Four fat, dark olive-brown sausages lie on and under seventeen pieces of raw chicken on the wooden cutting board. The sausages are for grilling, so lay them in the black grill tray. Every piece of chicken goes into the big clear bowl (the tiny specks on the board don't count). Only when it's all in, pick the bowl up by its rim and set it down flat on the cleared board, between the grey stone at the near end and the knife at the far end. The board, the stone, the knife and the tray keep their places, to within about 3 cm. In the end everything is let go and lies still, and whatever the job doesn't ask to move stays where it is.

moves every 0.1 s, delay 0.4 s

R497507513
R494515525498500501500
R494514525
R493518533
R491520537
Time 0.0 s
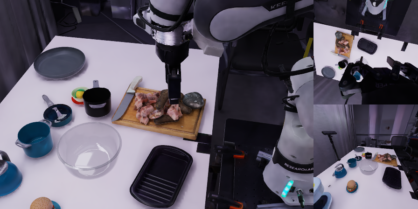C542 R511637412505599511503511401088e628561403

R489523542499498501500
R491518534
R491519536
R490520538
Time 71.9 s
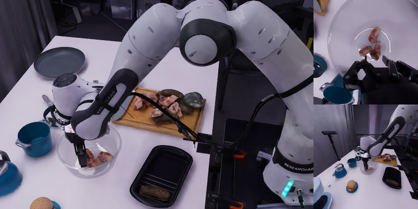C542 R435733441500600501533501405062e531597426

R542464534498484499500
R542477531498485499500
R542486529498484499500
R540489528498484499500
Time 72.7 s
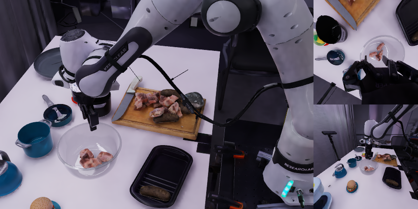C542 R446709461501600502554501416062e543583432

R534490530499484501500
R533490531499484502500
R532490530499484502500
R533490531500484502500
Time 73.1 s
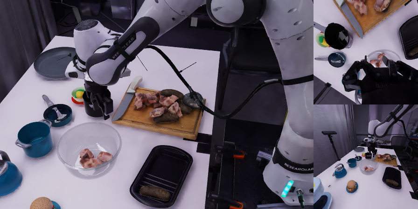C542 R454708473502600501567499426062e548580436

R532490530500484502500
R530491527500485502500
R523492518500488502500
R519492514500490502500
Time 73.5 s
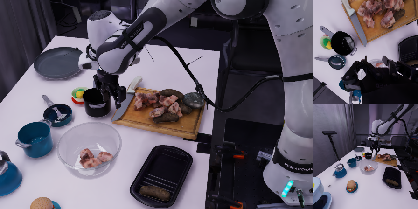C542 R463707485502600500578498437062e552579440

R517493510500491502500
R516493509500492502500
R515493508500493502500
R514493506500494501500
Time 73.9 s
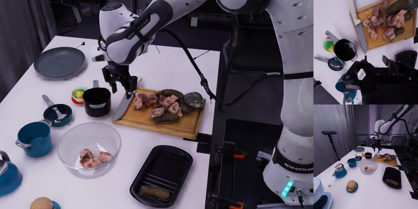C542 R469706494502600500585498448062e555578443

R512493503501495501500
R511493502501495501500
R511493501501496501500
R511493502500496501500
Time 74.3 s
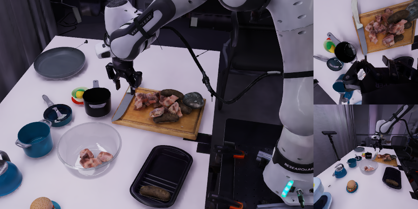C542 R472706499501600500589498454062e557578445

R512493502500496501500
R510494500500497501500
R508494497
R506494494
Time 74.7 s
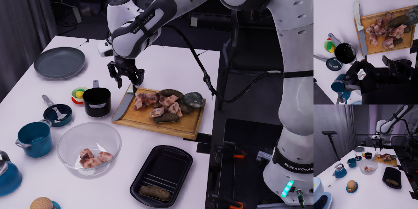C542 R474705501501600500591499458062e557577446

R506494493
R506494494
R506494495
R505496497
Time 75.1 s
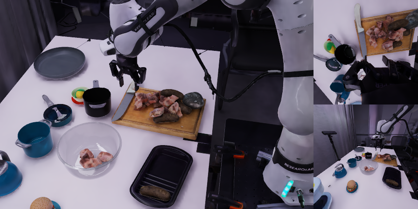C542 R475705503501600500591499459062e558577446

R503498499
hold
hold
R498502501
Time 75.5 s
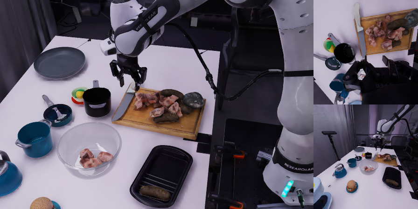C542 R476704501501600499592499460062e559576446

R498501501
R498501501
R498501501
R498501501
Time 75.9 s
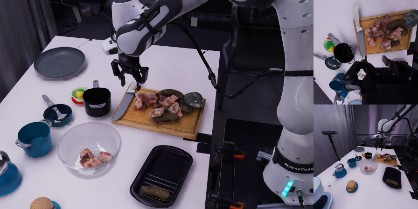C542 R477704501501600500592499460062e560575445

R498501501
R498501501
R498501501
R498501501
R498501501
R498501501
R498501501
R498501501
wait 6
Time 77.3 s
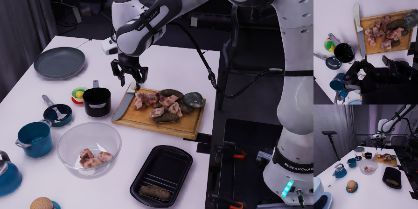C542 R476704501500600500592500460062e560575445

hold
R508507510500504500507
R515515521500508500507
R520524530500510500505
R522531535500512500500
R519531531500511501500
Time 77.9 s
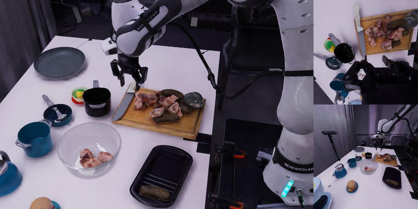C542 R476704501500600500592500460063e560576446

R513536524500511501500
R508540518500511501500
R504538512500510501500
R501542508500508501500
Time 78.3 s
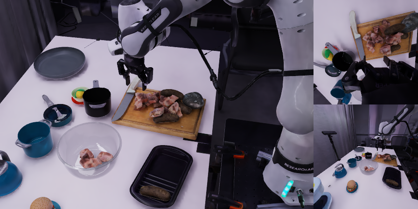C542 R483711510501600500588499452069e559579450

R499544506500507501500
R498534505500505501500
R498530505501504501500
R498525505501503501500
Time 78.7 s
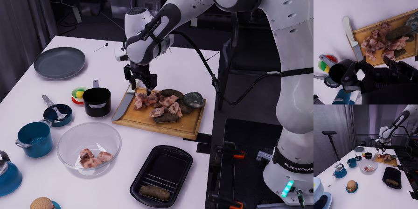C542 R485723514501600500584499445069e557585455

R498518504
R499514504
R499508504
R500503504
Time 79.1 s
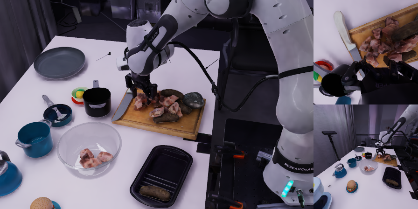C542 R485733514501600499582499443069e554590458

R500500504
R500499504
R501499504502502500460
R501500503501502500460
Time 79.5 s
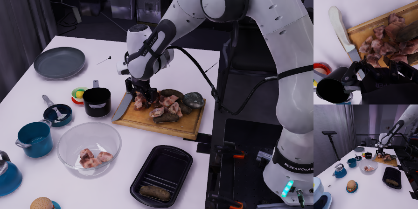C542 R485737514500600499582499443069e552593459

R501500502501501500460
R501500501501501500460
R501500500500501500460
R501500500500500500460
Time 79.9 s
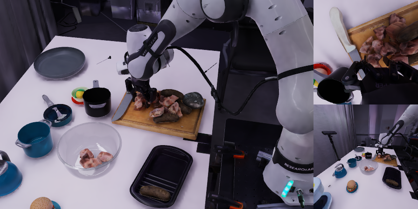C542 R485736515500600500582500442055e552593459

R501500500500500500460
R501500500500500500460
hold
hold
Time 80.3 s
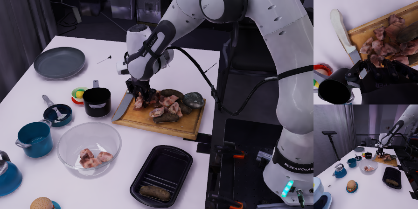C542 R485736515500600500581500442043e552593459

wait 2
R500492500
R500485500
R500469500
R501454499
R501442494
R503435489
R500436478
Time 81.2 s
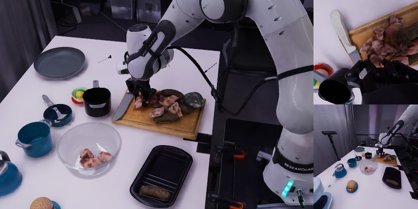C542 R484735516500600501581500441043e553592458

R497440468497500499490
R491449457497500499490
R489456451497500498490
R494470459497500498490
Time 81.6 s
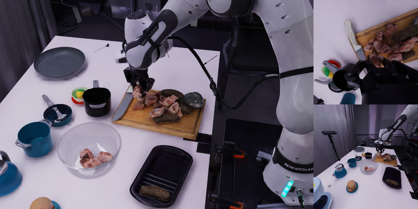C542 R482720518499600503581502442043e555585454

R500481471497500498490
R506489483497500498490
R509494490497501498490
R509494492497501498490
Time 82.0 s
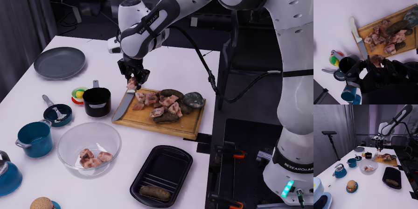C542 R477708508499600503581503442043e558579448

R508494492497501499490
R506493493
R504494494
R502495496
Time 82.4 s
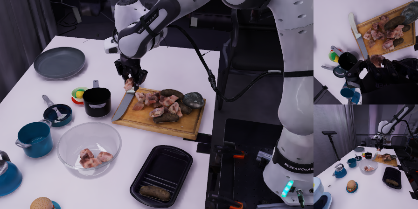C542 R477707506499600502581502442043e559577446

R500498497
hold
R499502500
R499502501
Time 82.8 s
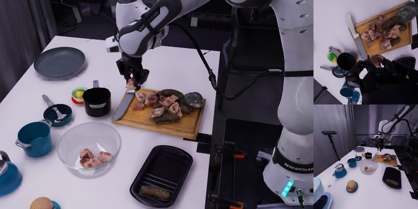C542 R479705504500600500581500441043e560576446

R499502502
R499501502
R498501502
R498501501
